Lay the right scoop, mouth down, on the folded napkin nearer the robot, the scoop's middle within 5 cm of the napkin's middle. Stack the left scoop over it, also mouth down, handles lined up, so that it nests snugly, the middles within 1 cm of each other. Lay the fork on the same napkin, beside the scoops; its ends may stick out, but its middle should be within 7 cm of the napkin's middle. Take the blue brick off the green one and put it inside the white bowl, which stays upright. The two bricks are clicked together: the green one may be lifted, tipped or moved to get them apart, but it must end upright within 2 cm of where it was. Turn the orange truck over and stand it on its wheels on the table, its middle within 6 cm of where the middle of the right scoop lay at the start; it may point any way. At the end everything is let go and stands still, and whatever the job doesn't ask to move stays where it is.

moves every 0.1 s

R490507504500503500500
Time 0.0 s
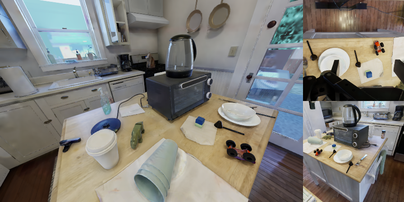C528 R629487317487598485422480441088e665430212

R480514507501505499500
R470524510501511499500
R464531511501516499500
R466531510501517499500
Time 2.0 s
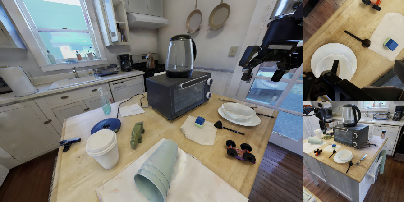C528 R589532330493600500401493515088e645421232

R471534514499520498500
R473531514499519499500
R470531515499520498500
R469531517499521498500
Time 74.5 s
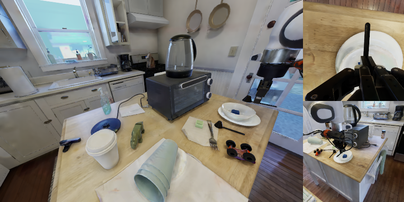C528 R621562350501600499426500433006e637423260

R465491480502508501493
R459492478501508501493
R467492482501506502493
R466492482501506502493
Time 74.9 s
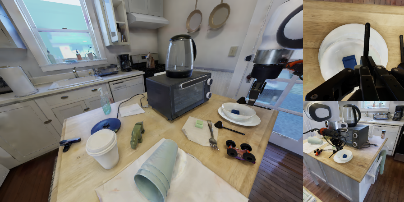C528 R611562346502600499422500438006e635423258

R464493482502508502493
R458494480502509502493
R467494483501507502493
R465495483501507502493
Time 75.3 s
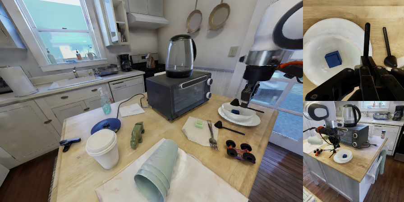C528 R600562342502600499418501443006e633423257

R464496483501508502493
R458497482501509502493
R466497486501507502493
R464498487501507502493
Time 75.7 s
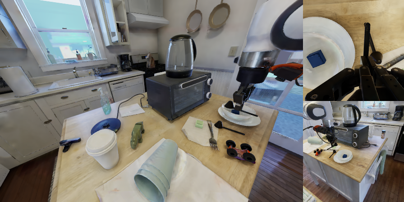C528 R590562337502600499414501449006e631423257

R461500489501507502493
R455501489501508502493
R463502492501506502493
R462504493501504502493
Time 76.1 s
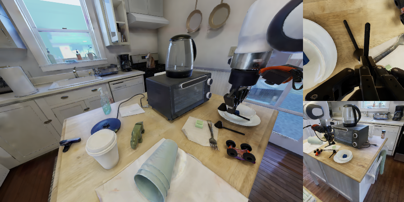C528 R579562333502600499411501455006e629423257

R460505494501503502493
R454506494501503502493
R463505497
R461506498
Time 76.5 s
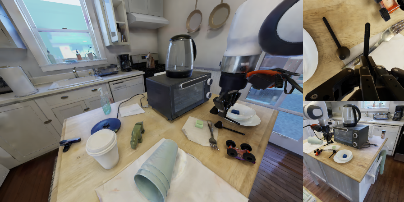C528 R569564330502600499410501457006e626424261

R459507498
R453508497
R462507498
R460510500
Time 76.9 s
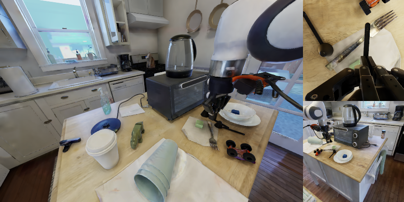C528 R559565329502600499410501457006e623426265

R458513502
R453515503
R459517505
R467519508
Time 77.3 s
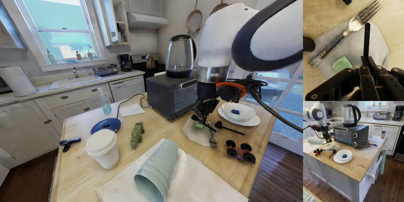C528 R549569328502600500410502457006e618429271

R481526511
R490532513
R495533511
R495530508
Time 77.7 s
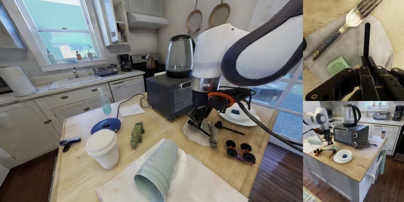C528 R547579331502600499409502458006e615434279

R494524505
R492518504501500503493
R492512504502500503493
R492508504502500503493
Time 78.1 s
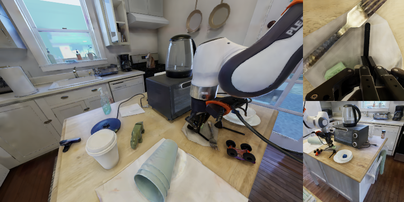C528 R547585331502600498409501458006e612438283

R493503503502499502493
R493500503
R493500502502500502515
R494500502501500502515
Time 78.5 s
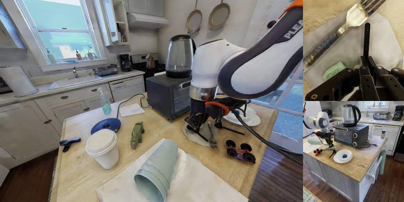C528 R547586332502600499410501457012e612438283

R494500501501500502515
R494499502501500502505
R495499501
R496499501
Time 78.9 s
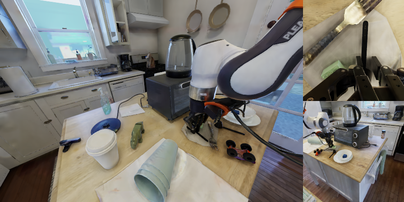C528 R545586332501600499410501457021e612438283

R498499500
hold
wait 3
R501488500
R500476499
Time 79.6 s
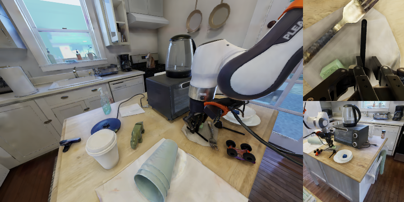C528 R545585332500600500409500457021e612438283

R501463499
R502453497
R505460495
R507471494
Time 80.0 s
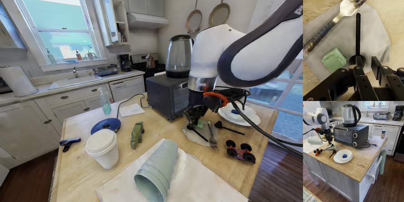C528 R543576334499600502409500459021e614435279

R509483494498498499500
R509492492497498499500
R508496494
R506497496
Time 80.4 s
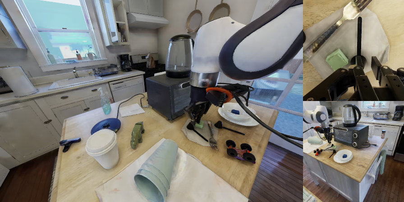C528 R545574332500600500409500458021e615433277

R503497498
R500498499
hold
hold
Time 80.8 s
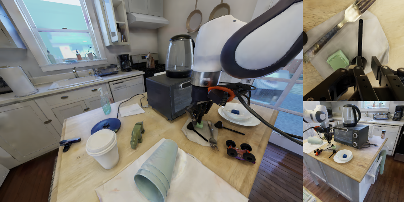C528 R545573332500600500410500457021e616433276

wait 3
R502500501500499500500e500500499
R510500503500497500500e502498497
R522500506501493499500e504495494
R535499510501489499500e508493489
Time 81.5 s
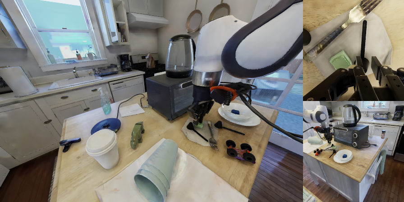C528 R547573332501600499411500455021e616432276

R546498512501486499500e510490485
R553496511501483500500e513488481
R555494509502481500500e514487478
R555493507502480501500e516486477
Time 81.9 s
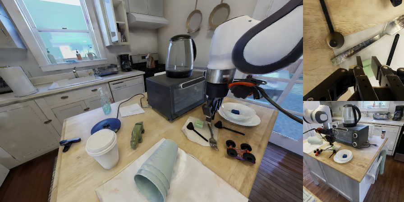C528 R565573336503600498420501440021e620429272

R552492504502481502500e516487476
R547492502502482503500e516488477
R540493500503484503500e515490479
R530494499503486503500e513492482
